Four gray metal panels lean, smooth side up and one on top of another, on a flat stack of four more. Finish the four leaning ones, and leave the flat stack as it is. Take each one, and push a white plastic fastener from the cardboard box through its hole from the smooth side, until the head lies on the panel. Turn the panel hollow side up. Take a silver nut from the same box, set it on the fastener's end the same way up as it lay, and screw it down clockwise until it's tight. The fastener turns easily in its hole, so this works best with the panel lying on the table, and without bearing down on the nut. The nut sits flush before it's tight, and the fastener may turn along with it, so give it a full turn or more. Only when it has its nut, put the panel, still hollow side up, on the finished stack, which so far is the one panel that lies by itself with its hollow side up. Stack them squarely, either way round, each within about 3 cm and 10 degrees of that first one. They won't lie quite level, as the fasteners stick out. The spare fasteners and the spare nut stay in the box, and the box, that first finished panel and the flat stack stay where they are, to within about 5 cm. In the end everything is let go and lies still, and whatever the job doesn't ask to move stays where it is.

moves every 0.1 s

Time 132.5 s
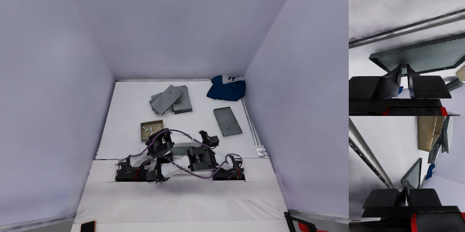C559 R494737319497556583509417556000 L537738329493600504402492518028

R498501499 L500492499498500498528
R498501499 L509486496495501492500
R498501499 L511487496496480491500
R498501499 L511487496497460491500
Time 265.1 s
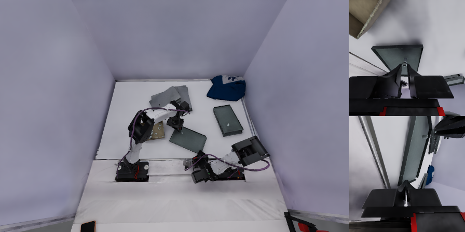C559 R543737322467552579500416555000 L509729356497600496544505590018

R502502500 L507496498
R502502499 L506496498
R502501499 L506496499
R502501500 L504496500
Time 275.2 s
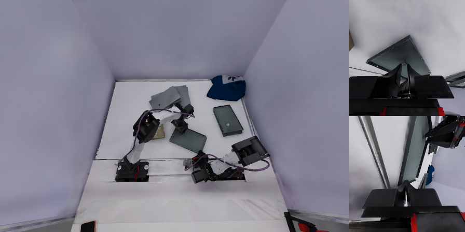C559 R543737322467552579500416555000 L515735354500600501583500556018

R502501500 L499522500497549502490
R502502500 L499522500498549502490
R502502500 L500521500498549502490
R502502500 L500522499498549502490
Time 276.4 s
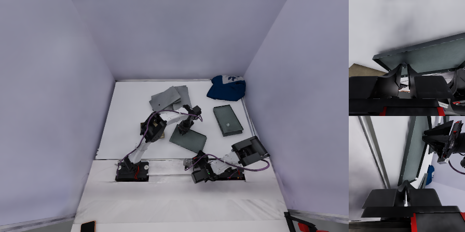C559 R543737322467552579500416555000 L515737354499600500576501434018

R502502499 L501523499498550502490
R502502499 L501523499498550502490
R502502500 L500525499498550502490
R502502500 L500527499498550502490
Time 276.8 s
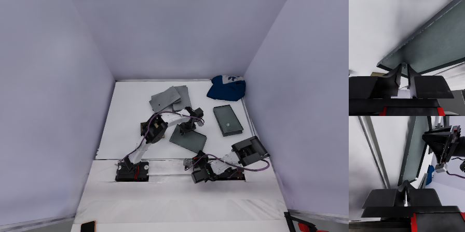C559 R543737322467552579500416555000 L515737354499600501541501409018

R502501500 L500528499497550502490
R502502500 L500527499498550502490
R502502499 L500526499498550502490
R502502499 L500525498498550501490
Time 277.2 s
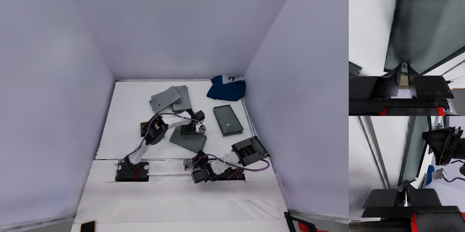C559 R543737322467552579500416555000 L515738354498600501498501400018

R502502499 L500524498497550501490
R502502500 L499522499497550501490
R502502500 L499521499497550502490
R502502500 L499520499497549501490
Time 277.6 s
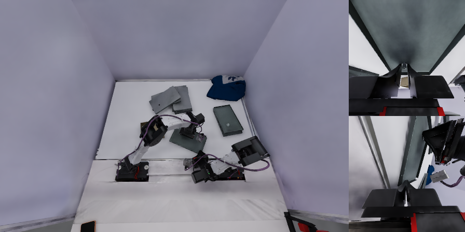C559 R543737322467552579500416555000 L515738353498600502455501411018

R502502500 L499519499497549501490
R502502499 L498519499497550501490
R502502499 L498519499497550502490
R502502499 L498518499497550502490
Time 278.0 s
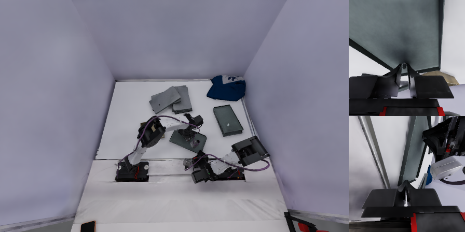C559 R543737322467552579500416555000 L515738353499600501422500437018

R502502500 L498518499498550502490
R502502500 L498518498498550502490
R502502500 L498518499498551502490
R502502499 L498518499497538502490
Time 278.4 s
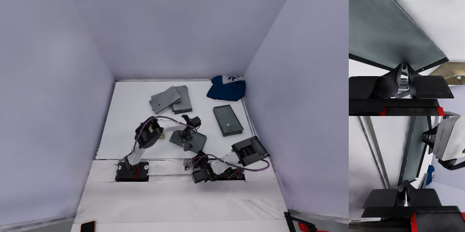C559 R543737322467552579500416555000 L515738353498600502403499476018

R502502499 L499518499497525501490
R502501499 L499517497497515501490
R502502500 L500517497497509500490
R502502500 L500500500500500500490
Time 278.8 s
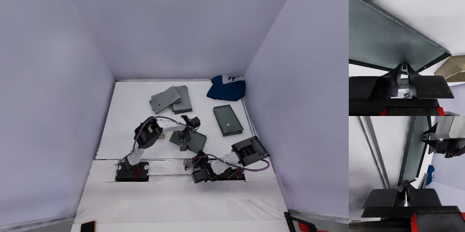C559 R543737322467552579500416555000 L515738353497600502401497489018

R502502500 L500500500500500500490
R502502499
R502502499
R502502499
R502502500
R502502500
R502502500
R502501499
R502502499
R502502499
R502502500
R502502500 L500500500500500500526
R502502500 L500499500500500500526
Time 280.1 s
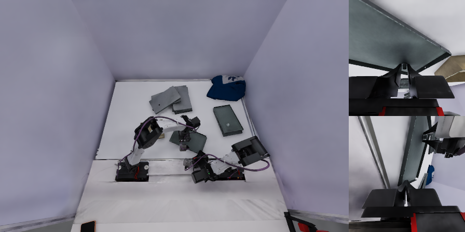C559 R543737322467552579500416555000 L515738354498600503401498490030

R502502499 L500494500498500500524
R502502499 L498488500496500500500
R502502499 L498488499496477500500
R502502500 L498491499496455500500
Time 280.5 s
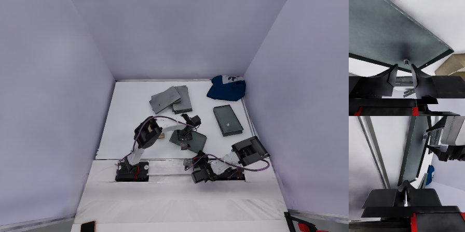C559 R543737322467552579500416555000 L516735355500600503402501482043

R502502500 L497497496496436500500
R502502500 L494506493494425501500
R502502499 L490515490492420503500
R501502499 L489516489492417503500
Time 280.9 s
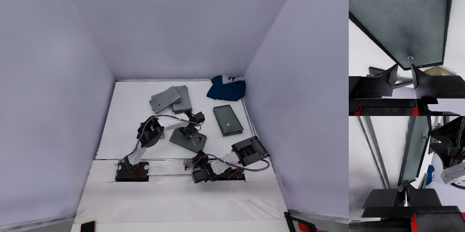C559 R543737322467552579500416555000 L518732356502600504433505426043

R502502499 L490513491493416503500
R502502500 L491510492494415502500
R502502500 L492509492494415502500
R502502500 L493510491494415502500
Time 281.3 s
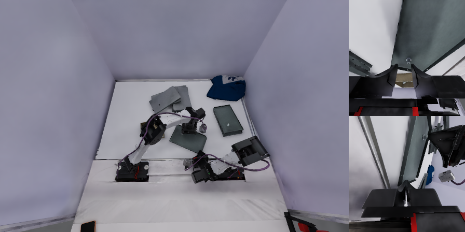C559 R543737322467552579500416555000 L516733357502600504505504400043

R502502499 L495510490494415502500
R502502499 L497511491494415502500
R502502499 L498511492494415501500
R502501500 L499510493495415501500
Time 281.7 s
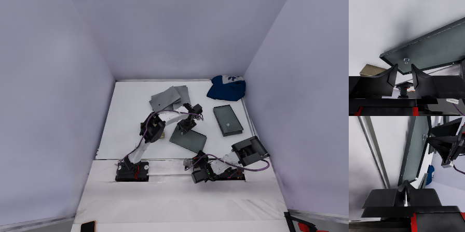C559 R543737322467552579500416555000 L515733356500600502574501433043

R502502500 L500510493495415501500
R502502500 L499510492495416501500
R502502499 L501507495497438500500
R501502499 L504500501499460499500
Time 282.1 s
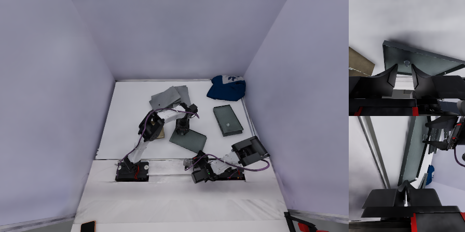C559 R543737322467552579500416555000 L513736354496600498600504497043

R501502499 L506497504501479497500
R502502500 L505499503501489498500
R502501499 L503499502500494498500
R502502499 L501499501500497499500
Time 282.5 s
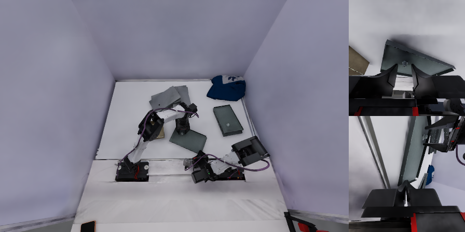C559 R543737322467552579500416555000 L515736355497600498600503508043

R502502499
R502502500
R502502500
R502501500
R502502499
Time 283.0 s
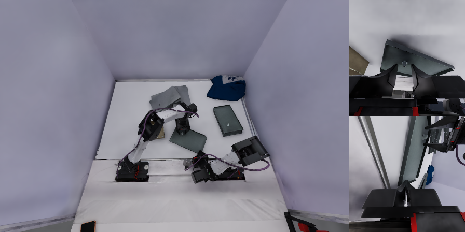C559 R543737322467552579500416555000 L515736355497600498600503509043

R502502499
R502502499
R502502500
R502502500
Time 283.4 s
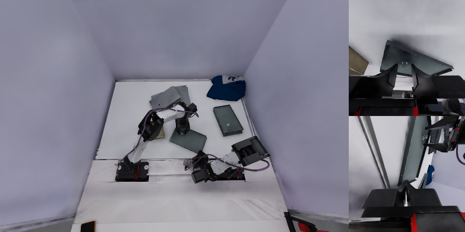C559 R543737322467552579500416555000 L515736355498600498599502510043

R502502500
R502502499
R502502499
R502502499
R502502500
R502502500
R502502500
R502502499 L500502498
R502502499 L500504498
R502502499 L500507498499500501491
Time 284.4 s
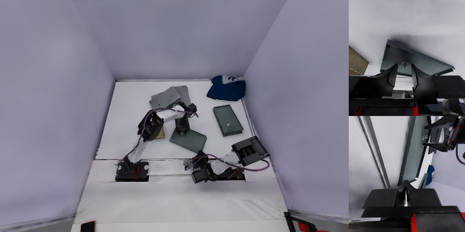C559 R543737322467552579500416555000 L514737355497600498599503510042

R502502500 L501508499499500501491
R502502500 L502509499498500502493
R502502500 L502508499
R502502499 L501508499
R501502499 L502508499
R502502499 L502508499
R502502500 L501508499
R502502499 L501508499
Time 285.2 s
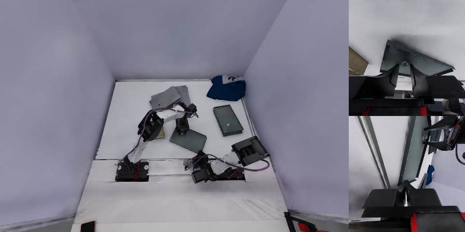C559 R543737322467552579500416555000 L514737355498600498599503510035

R502502500 L501508500
R502501499 L501507500
R502502500 L500504499
R502502499 L499503499
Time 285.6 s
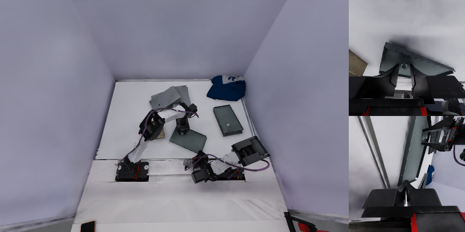C559 R543737322467552579500416555000 L515738355497600497599504510035

R502502500 L499503499
R501502499 L499503500
R502502500 L499503499
R502502499 L499503499
R502502499 L499502499
R501501499 L499502499
R502502500 L499502499
R502502500 L499502499
R502502499 L499502499
R501502499 L499502499
R502502499 L499502499
R502502500 L499502500
R502502499 L499502499500500500465
R502502500 L499501499500500500465
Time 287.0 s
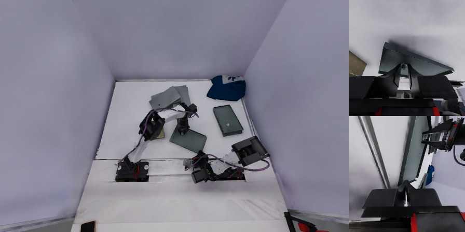C559 R543737322467552579500416555000 L515738355497600496599503511021

R502502499 L498501499500500501478
R502501500 L499501499500500500483
R501501499 L499501499500500500483
R502501500 L499501499500500500483
R501501499 L499499500
R501501499 L499498500
R501501499 L499497499500513500490
R501501499 L500497499500525500490
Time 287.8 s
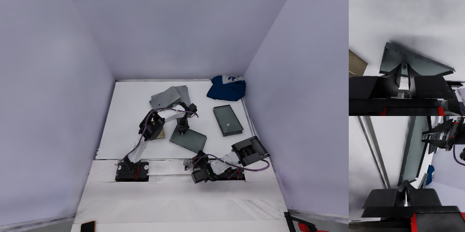C559 R543737322467552579500416555000 L515738355497600496600503508018

R502501499 L501496499500536500490
R502501499 L502495500500543499490
R502501500 L501494500500546500490
R502501500 L501493499500548500490
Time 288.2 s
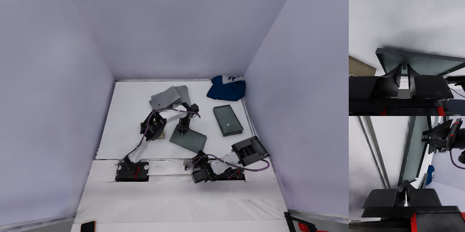C559 R543737322467552579500416555000 L515738355497600496597502475018

R502501500 L501493500500549499490
R501501499 L501495500500550499490
R501501499 L501494500500551499490
R501501499 L501493500500551499490
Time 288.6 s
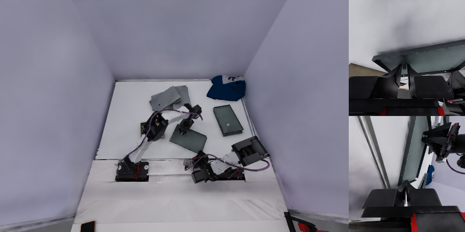C559 R543737322467552579500416555000 L516738355497600496579500439018

R501501499 L500492500500551499490
R501501499 L500494499499552499490
R501501499 L500494499499552499490
R501501499 L499493499499552499490
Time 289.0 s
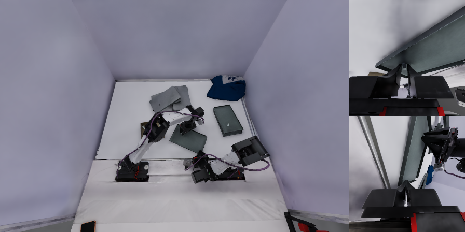C559 R543737322467552579500416555000 L516738354497600497547499412019

R501501499 L499493499499552499490
R501501499 L498495499499552499490
R501501500 L498493499499552499490
R501501500 L498491499499552499490
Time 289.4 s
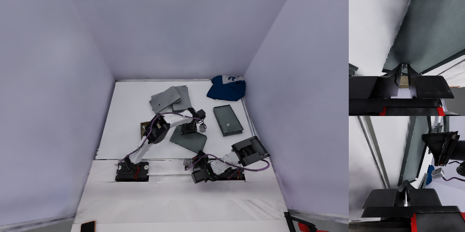C559 R543737322467552579500416555000 L516738354496600498507498400019

R501501499 L497489499498552499490
R501501499 L497488499498552499490
R501502499 L497487499498551499490
R501502499 L497487499498551499490
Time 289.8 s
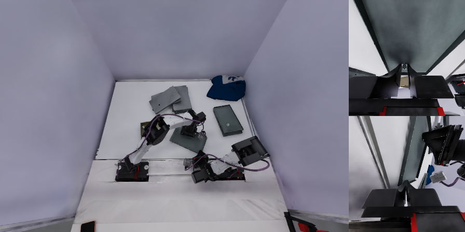C559 R543737322467551579500416554000 L516738354496600498465496406018

R501502499 L497486500499551499490
R501502499 L497486500499551499490
R501502499 L497484500499551498490
R501502499 L497483500499551499490
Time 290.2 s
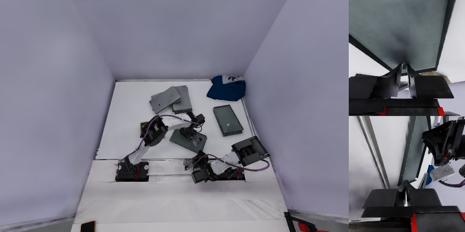C559 R543737322467551579500416554000 L516738354496600497429495429018

R501502499 L497483500499551499490
R501502499 L497483500499550499490
R501502499 L497483500499550498490
R501502499 L497483500499550498490
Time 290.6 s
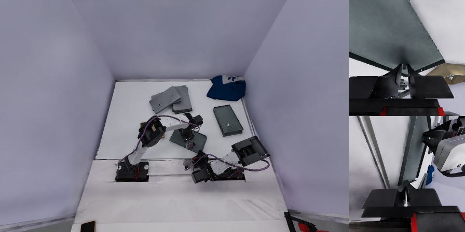C559 R543737322467551579500416554000 L515738353495600497406495466018

R501502499 L498483500500538498490
R501502499 L500483499500526498490
R501502499 L500484499500515498490
R501502499 L500484499500509498490
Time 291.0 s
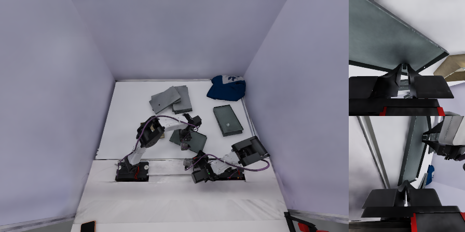C559 R543737322467551579500416554000 L515738353494600498401494488018

R501502499 L500500500500500500490
R501502499
R501502499
R501502499
R501502499
R501502499
R501502499
R501502499
R501502499
R501502499
R501502499
R501502499
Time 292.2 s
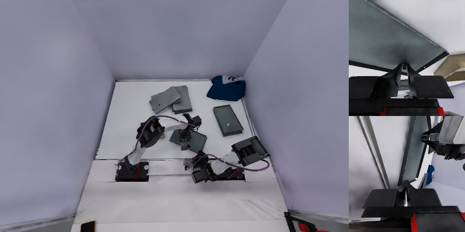C559 R543737322467551579500416554000 L515738353494600498401494488018

R501502499 L500499500500501500520
R501502499 L500498500500501500520
R501502499 L500497500500501500519
R501502499 L504496500
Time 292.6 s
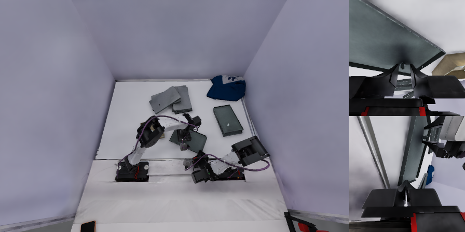C559 R543737322467551579500416554000 L513738353491600498401491487036

R501496499 L505481500
R501491499 L505466500
R501489499 L506461501500501497500
R500484499 L491459503500496497500
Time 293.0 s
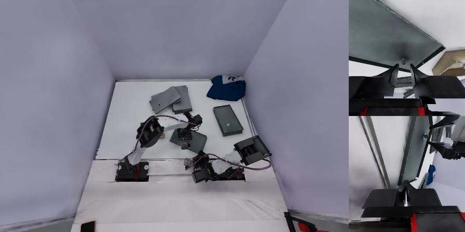C559 R544736322468554578499418557000 L515734354492600498401492487037

R498480500500499499500 L474461503500491498500
R496479501 L471466503500490498500
R491477502500500502500 L462471504500487499500
R486476502500500504500 L459478503500485500500
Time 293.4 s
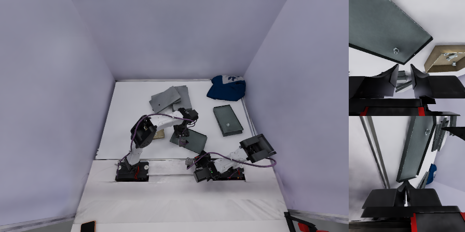C559 R547735321471559576497420560000 L507726356494600498403494477037

R482475503500501505500 L456484501499485500500
R479475504498501507514 L469485500500470500500
R476475506496502508507 L484486499502456500500
R473477507492502510508 L496488498503443500500
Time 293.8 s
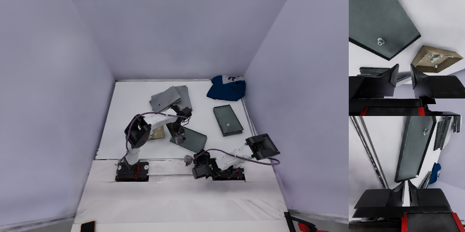C559 R545733322472563572502425566008 L496724357493600497414492449037

R468478507489503511500 L501489498504436500500
R464481507485503513508 L502493498503433501500
R459482507483503515506 L500496496502431501500
R457483508482503517509 L500496496502430501500
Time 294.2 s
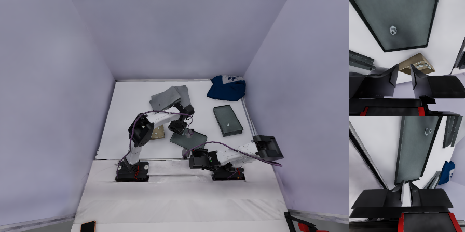C559 R542733324475574562513439578014 L497724357494600497459495409037

R454482508482502519505 L500495496502429501500
R453482508482502520508 L500494498503428501500
R452481509483503520505 L500494498503428501500
R453481510484502520509 L487496500502442501500
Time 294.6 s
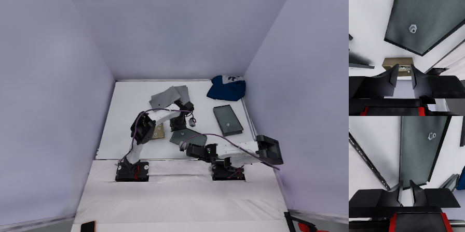C559 R535734325471584546527461588023 L496724356494600497524498403037

R454481511486502518506 L473499502501456501500
R458481511489501517500 L467500504500470500500
R459480511491501517505 L462501505501477499496
R459480513491502517505 L466497509504480496500
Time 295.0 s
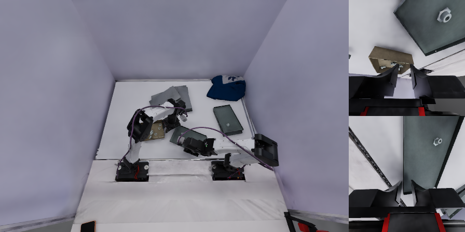C559 R530734325466589531533481592030 L484728356490599490556498417036

R461480515493503517500 L471496510506484495500
R461482516493503517500 L469499512506484495500
R462483516495503516500 L470501513506485496500
R463484517496503515500 L472502513506486497500
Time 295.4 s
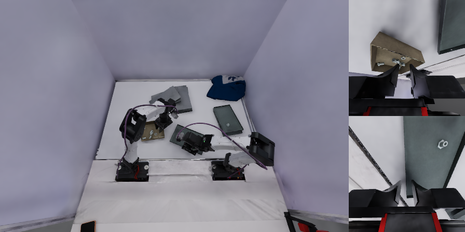C559 R527736325462590520539496592032 L472730357492599489569498428034

R466482517500502514500 L482499512506490497500
R469480518504501513500 L487499511506493497500
R472478518507500512500 L490499510506494497500
R474478519508500511500 L489499509506495497500
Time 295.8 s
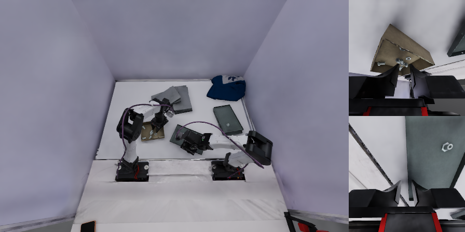C559 R524737324460590515541503591032 L466733358493599489576499434034

R476479520508500510500 L490498509505495497500
R477479520509500509500 L491496510505496497500
R480481518508500508500 L494496510505497497500
R486486513507500506500 L495496508505497498500
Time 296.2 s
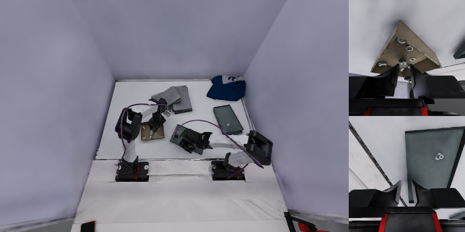C559 R519733327453586518541503591032 L463734359494599490579499438034

R494493508505499502500 L495496507505497498500
R500497505503500500500 L494496507505497498500
R502498503 L496495508505498498500
R502499502 L498493508505499498500
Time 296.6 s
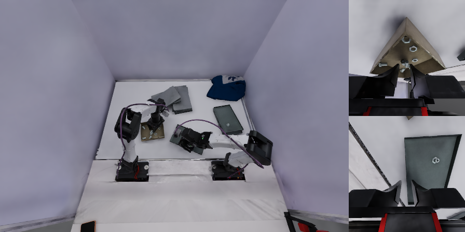C559 R518732329452585521541501591032 L461736359494599489581499441034

R501499501 L501492507505500498500
L501491506505500498500
L501491506505500498500
L501491506505500498500
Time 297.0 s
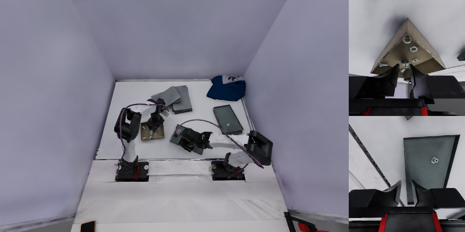C559 R518732329452585521541500591032 L461735359494599491581499441034

L501492506504500498500
L500495504
L500499502
hold
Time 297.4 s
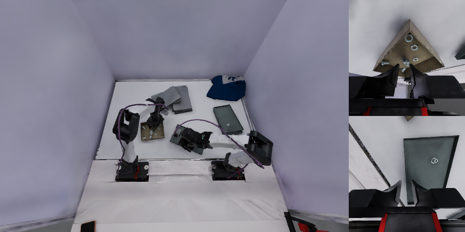C559 R518731329452585521541500591032 L461733360496600494581500441034

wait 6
R501505498499499498500 L500506501
R501509497498499496500 L500511501
R501513497498499495500 L499516501
R501518497497499493500 L499521499
R502521497496499492500 L498519497
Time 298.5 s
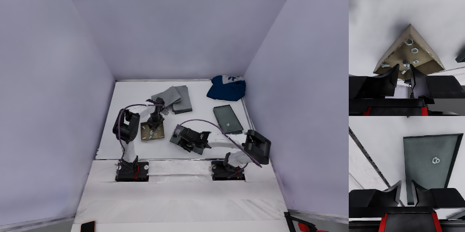C559 R518734329455587520541500591032 L461735361497600496581500441034

R501520498496499493500 L498516497
R501515498497499495500 L498512497
R501510497498499496500 L498509497
R501507497 L497509496497499502500
